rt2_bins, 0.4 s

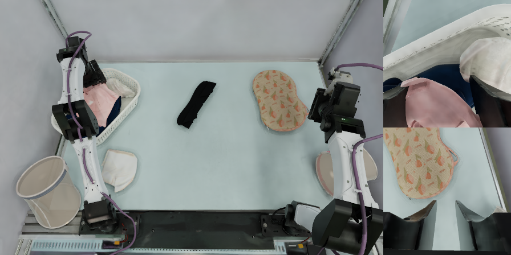R 332 -391 217, 78 -19 -60, -24 -97 0, 28. L 527 448 90, 32 21 -93, 54 -84 -1, 71. Camera -174 1 963, 51 3 -86, 2 -100 -2

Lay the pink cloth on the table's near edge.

0 128 128 128 128 128 128 174 128 128 129 128 128 128 66
